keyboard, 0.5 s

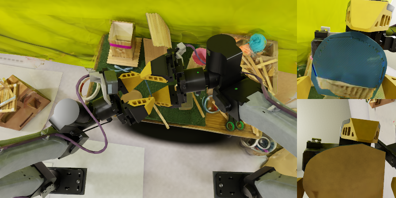R -9 487 181, -98 15 -10, 17 96 -23, 93. L -21 497 179, 91 -14 40, 31 -41 -86, 78. Camera 710, -2 96 29, 100 2 0

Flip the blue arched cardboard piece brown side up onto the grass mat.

R> s1 L> a1 f1 w1 x18
